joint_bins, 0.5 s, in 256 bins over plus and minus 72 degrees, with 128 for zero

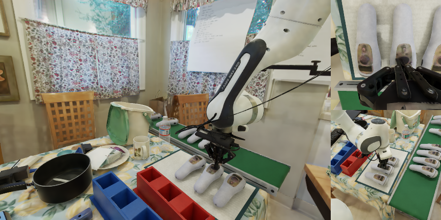R joints 22 36 -28 -131 47 158 67, 483 -108 72, 0 1 -100, 93 -36 -1, 0. Camera 456 521 471, 39 -88 -27, -91 -41 4

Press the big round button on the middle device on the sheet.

128 128 128 128 127 128 128 0
